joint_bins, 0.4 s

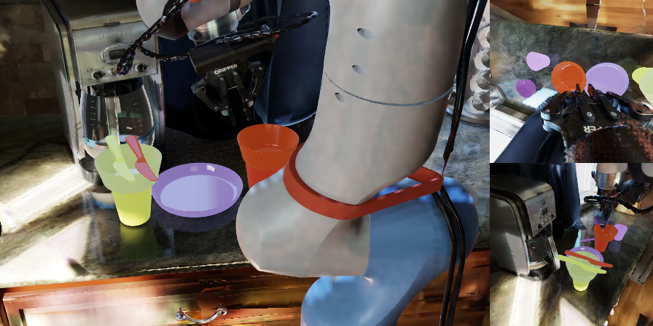R joints -2 -11 19 -133 -14 121 13, 468 84 188, 5 -26 -96, -16 95 -27, 26. Camera -485 170 639, 86 -9 -50, -10 -100 0

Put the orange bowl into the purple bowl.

127 136 129 122 123 141 134 77
